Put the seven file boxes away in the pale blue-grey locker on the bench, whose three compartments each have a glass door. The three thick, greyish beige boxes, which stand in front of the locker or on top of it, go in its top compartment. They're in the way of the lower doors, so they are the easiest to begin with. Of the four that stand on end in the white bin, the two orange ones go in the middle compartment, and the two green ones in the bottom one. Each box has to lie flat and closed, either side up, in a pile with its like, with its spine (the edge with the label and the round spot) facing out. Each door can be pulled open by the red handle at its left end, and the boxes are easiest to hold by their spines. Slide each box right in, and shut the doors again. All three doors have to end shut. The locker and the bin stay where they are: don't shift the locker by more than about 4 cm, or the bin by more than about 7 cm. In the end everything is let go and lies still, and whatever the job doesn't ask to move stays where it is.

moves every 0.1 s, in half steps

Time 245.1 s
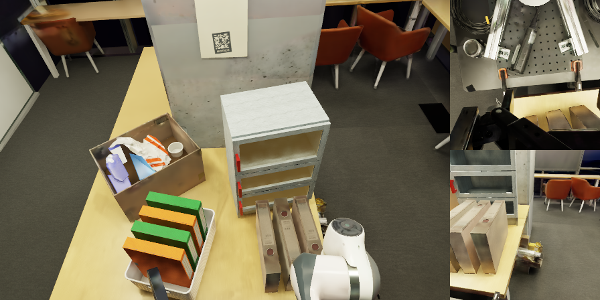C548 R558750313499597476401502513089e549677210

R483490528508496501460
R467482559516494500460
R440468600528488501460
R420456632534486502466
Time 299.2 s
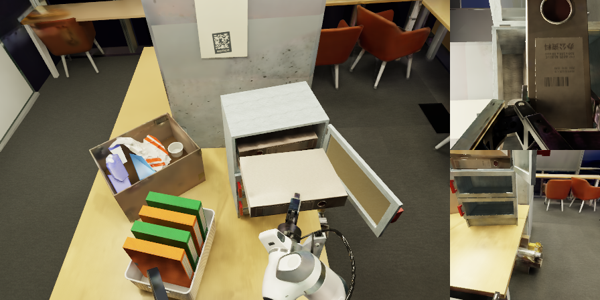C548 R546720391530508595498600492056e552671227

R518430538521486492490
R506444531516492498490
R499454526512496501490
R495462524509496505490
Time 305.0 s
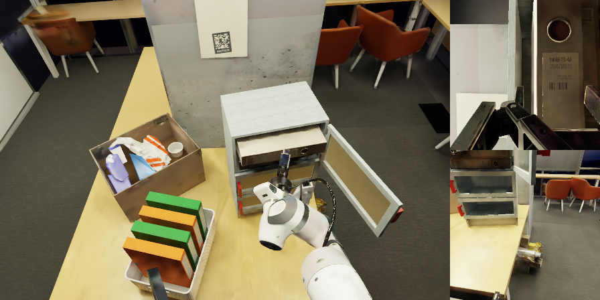C548 R542713432527498596501600502068e550671266

R513520491496498502460
R507522509496498502460
R504522521496496502469
R499522544496496502479
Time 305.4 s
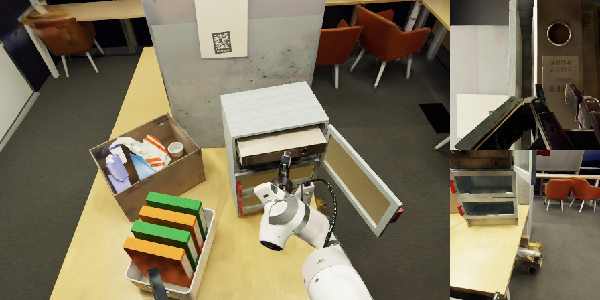C548 R543713432527498596501600502025e550672267

R494522568496496502489
R492524588496496502500
R488526597494496501500
R487528595492496501500
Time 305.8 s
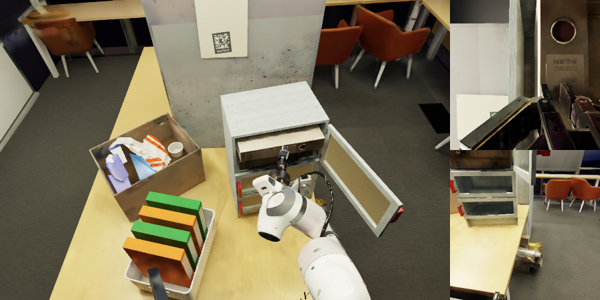C548 R541712440527497596501600503018e549674274

R489528591492496501500
R491528573492498501500
R495528560492498501500
R497526544492498501500
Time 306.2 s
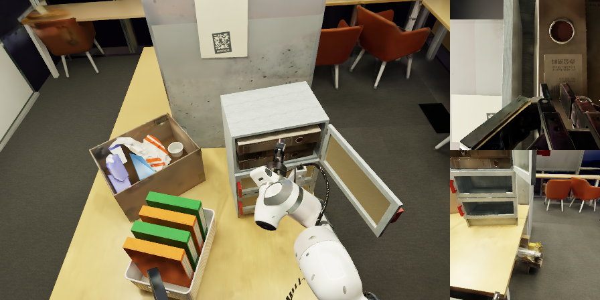C548 R540712449527497596501600503018e548677282

R498526534492496501500
R499524524492496501500
R500524518494496503500
R502524514494498503500
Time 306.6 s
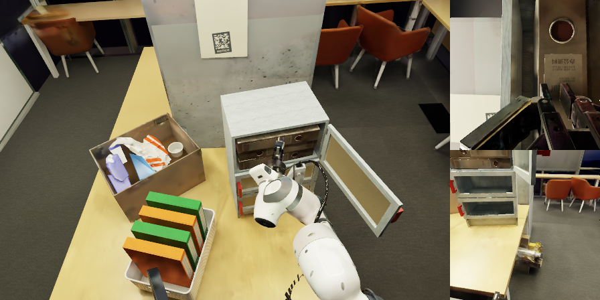C548 R540712451527497596501600503018e548678284

R503526512494498503500
R503526512494498503500
R503522512494498501500
R501516508
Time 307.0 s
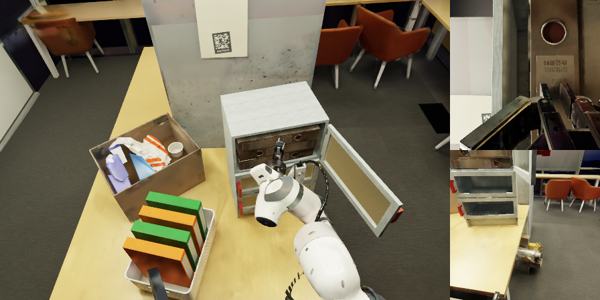C548 R540715452526499597500600500018e548679285

R499508506
hold
hold
R498498498
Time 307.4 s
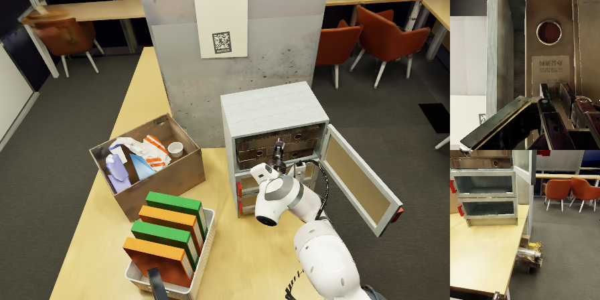C548 R540716453526500597500600500018e548679286

hold
hold
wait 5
R508498463500500500482
R514496429500500500482
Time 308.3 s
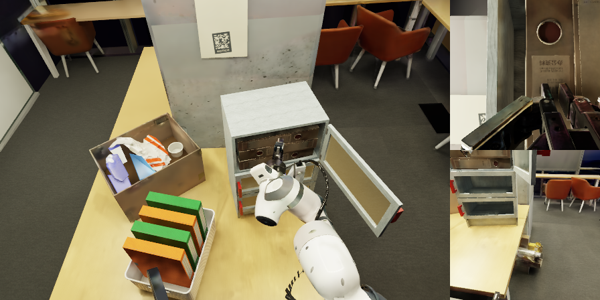C548 R540716452526501597501600499010e549679284

R542482398487512509485
R569466375476524515495
R588450384465530522500
R597444399461532524500
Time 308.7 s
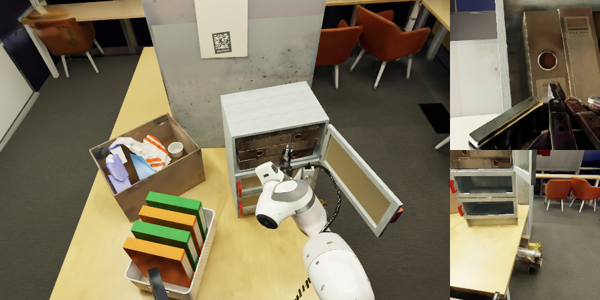C548 R548711440536515592491599487000e550674274

R600448421461528526500
R598458437459526525500
R598466451458520529500
R600468457458516531500
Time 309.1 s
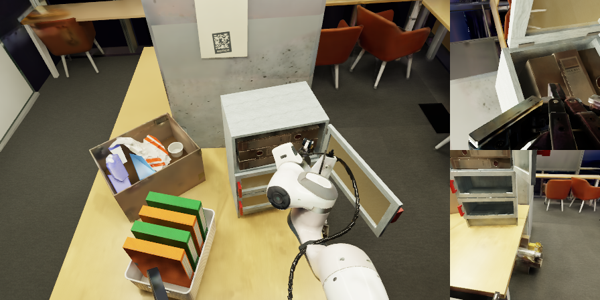C548 R563702432542540581472591470001e552671265

R609464463456514533500
R615460463455510537500
R621460462453502543500
R628460459450494550500
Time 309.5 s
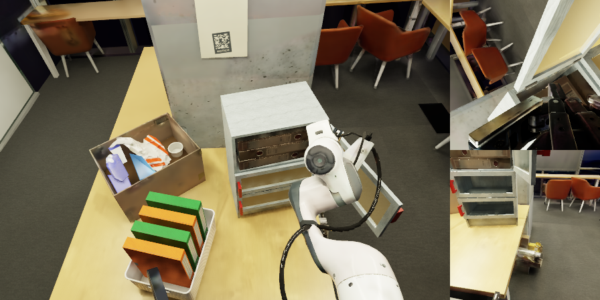C548 R581694425534566568452574452001e555671265

R638470458451484559500
R642480460452478565500
R639512464458470568500
R635538468462464568500
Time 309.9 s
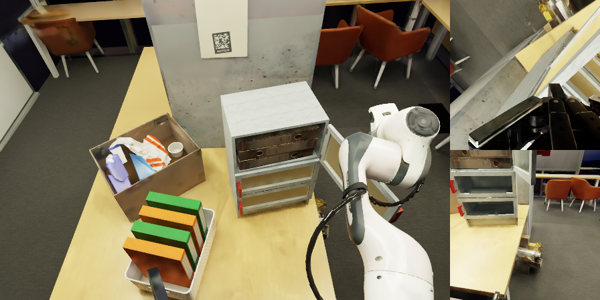C548 R602690413499586552437540433001e563675273

R617570467468462569500
R605590464474460567500
R568576466481466556500
R534558466487474543500
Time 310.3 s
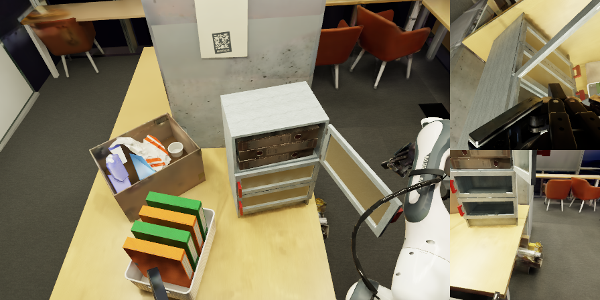C548 R618704406459583537442508419001e580688289

R497530473489484525500
R472512481490492513500
R460502481491496505500
R458498477492500503500
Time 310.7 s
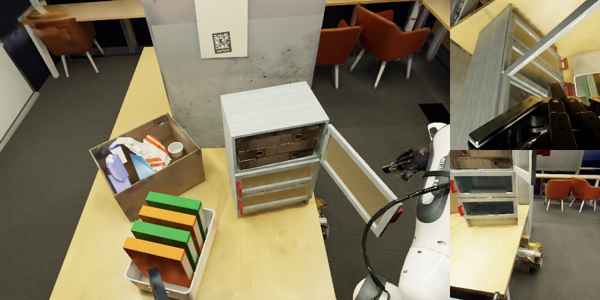C548 R618706404451580534446504416001e585691291

R444502465492506503500
R431508454492510503500
R400512444492516501500
R375516431490520501500
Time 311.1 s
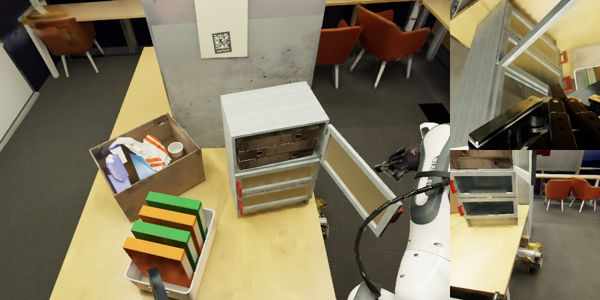C548 R609704404451579537444504417001e578684284

R343520427488524501500
R324526425488528501500
R304528437488528503500
R296532450490530503500
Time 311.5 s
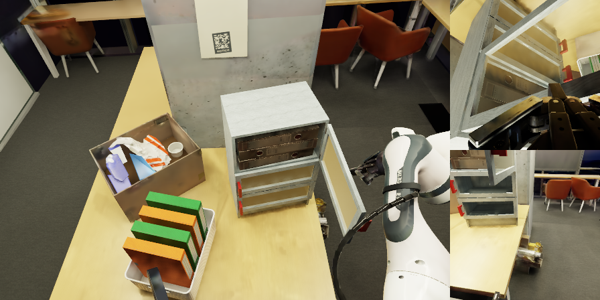C548 R586702401456579542435504424000e564673268

R302534473490530501500
R312536492490530501500
R327536516490530501500
R340534538490530499500
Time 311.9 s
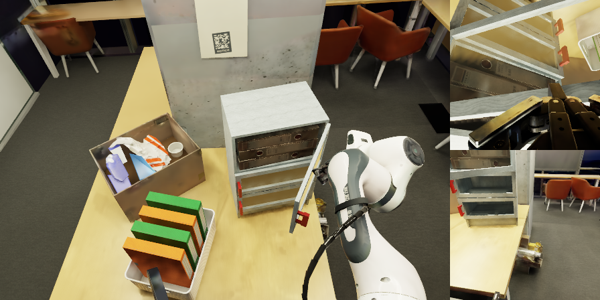C548 R557703404460579547426502433000e555670258

R356530563494530501500
R367528585498530504500
R382524609501530506500
R394522628505528509500
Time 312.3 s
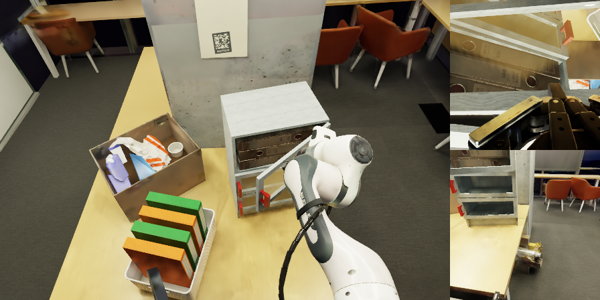C548 R537704416465577554417502444000e552671262

R416516635507526509500
R432512635507524509500
R452508619505520507500
R463506604503516506500
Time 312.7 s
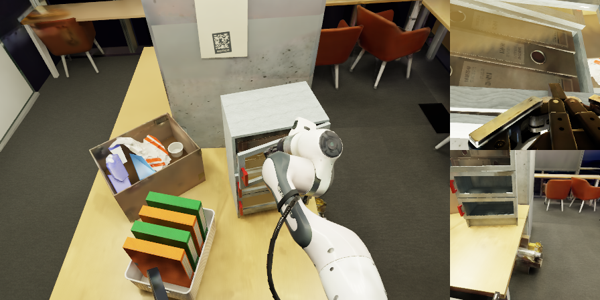C548 R527704433468572561412501453000e552674274

R476506584502512504500
R482504568502512502500
R488506549500510500500
R492506531500508500500
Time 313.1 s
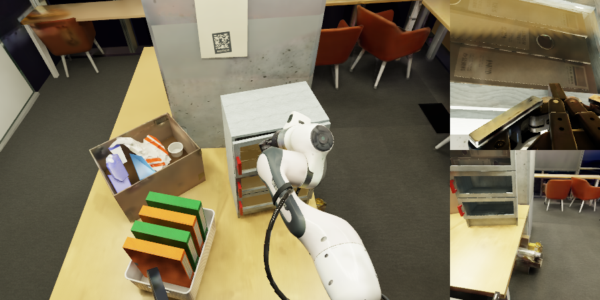C548 R524704441469570564410500456000e552677282

R496506520
R496506514
R497508510
R497510510
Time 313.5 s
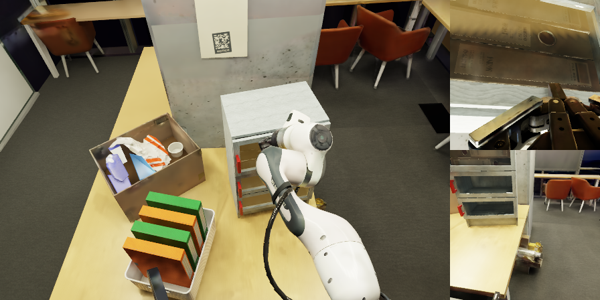C548 R524704443469570565410500457000e552678283

R497510508
R497510506
R500508504
R502506500
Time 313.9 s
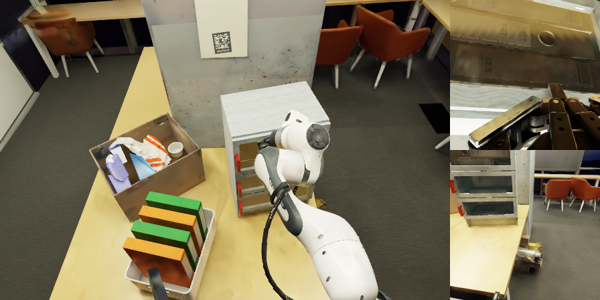C548 R524704443470570565409500458000e552678284

R502504500
R502504500
R502504500
R502504500
R502504500
R502504500
R502504500
R502504500
R502504500
R506508468
R511512437498500498500
R506550402495506493540
R499582369489512491540
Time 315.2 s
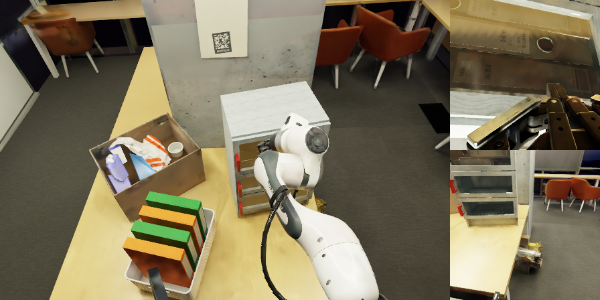C548 R523707440472571564409501459008e551677280

R488620360486518486538
R482646359484522484529
R477664372484522484520
R475672384484522484511
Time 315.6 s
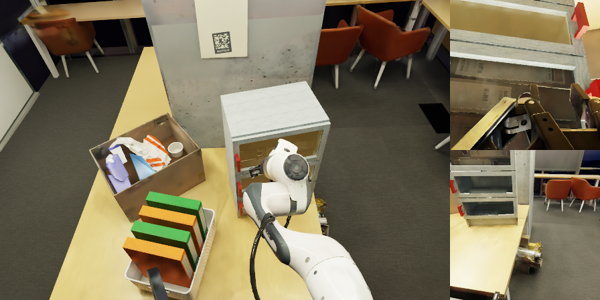C548 R518727426483577561405505468041e549673271

R476672398486522486500
R477670409487520488500
R475668419489518491500
R474668430489516493500
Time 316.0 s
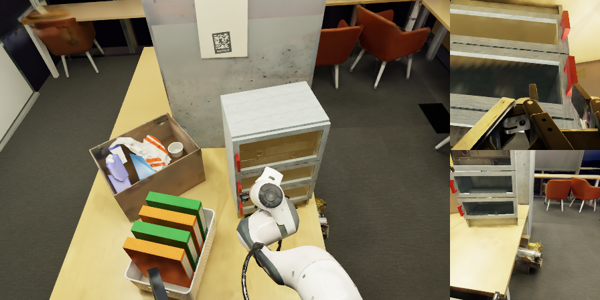C548 R513753416495582557403509477042e548673271

R471670442490514497500
R469672452492512501500
R468674468491510505500
R470674478493508509500
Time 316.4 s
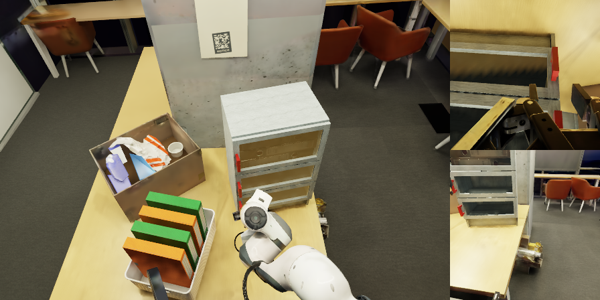C548 R506778411497584554402508482042e547676280

R474658499495504511500
R476644515498500514500
R485602526501500512500
R492568535501500508500
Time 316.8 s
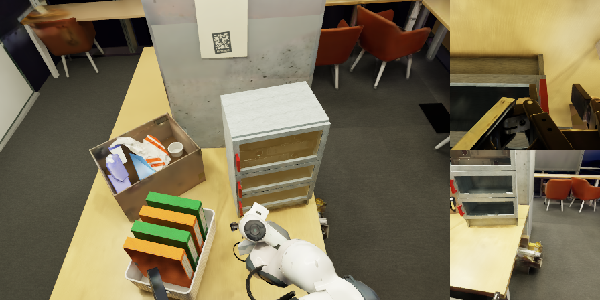C548 R501800412492584553402501482042e544684292

R499530528
R502506518
R507494507
R510490499
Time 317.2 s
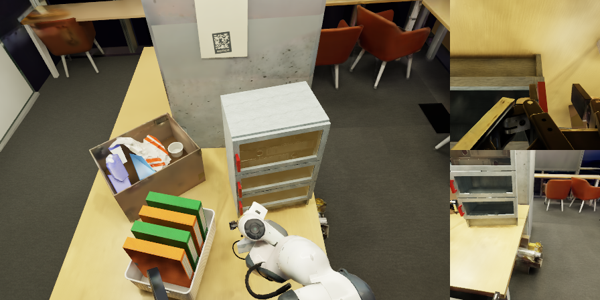C548 R500803415490584553402500482042e543687297

R513492495
R513494493
R513496493
R509496493
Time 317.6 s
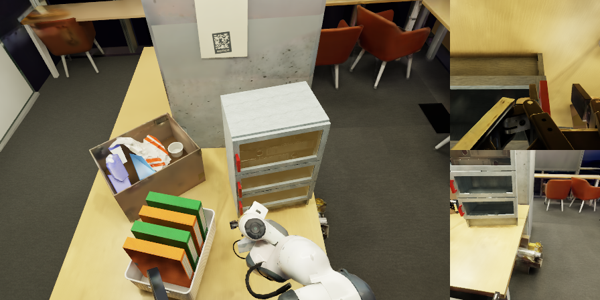C548 R500803416490584554402500482042e543687297

R507494491
R505494491
R503496490
R503498490
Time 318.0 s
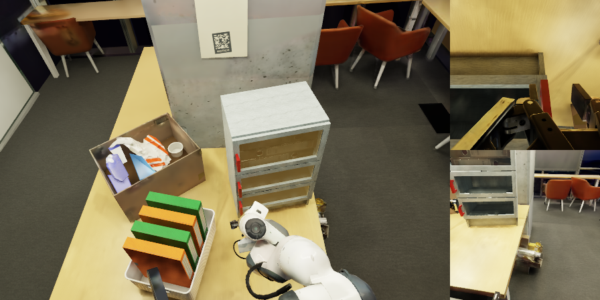C548 R501802416491584554402500482042e544687296

R503500492
R502500496
hold
hold
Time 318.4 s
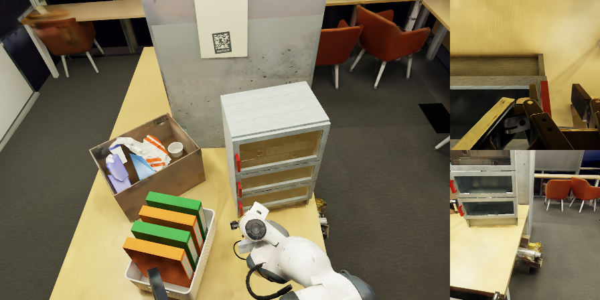C548 R501802415491584554402500482042e544686296

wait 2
R497510528
R491516555
R487522579
R479528594
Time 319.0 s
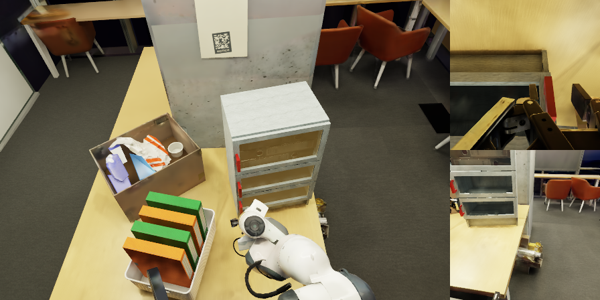C548 R501802419492584554401502484042e543688298

R475534594
R475534590
R478532582
R481528576
